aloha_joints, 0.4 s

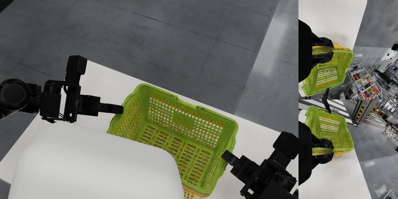R joints -10 -22 0 -108 -99 68 -52, 475 -142 217, 51 39 -76, -2 -88 -47, 15. L joints -11 58 -21 -109 106 38 29, 480 222 214, 56 -40 -72, -1 -88 47, 15. Camera 30 -105 1075, 51 25 -83, 44 -90 0
[-0.189, 1.019, -0.367, -1.907, 1.853, 0.656, 0.511, 0.16, -0.171, -0.385, 0.001, -1.888, -1.735, 1.186, -0.916, 0.16]

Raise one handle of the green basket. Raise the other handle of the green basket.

[-0.193, 1.018, -0.368, -1.905, 1.854, 0.658, 0.511, 0.07, -0.177, -0.386, 0.008, -1.883, -1.748, 1.182, -0.927, 0.08]
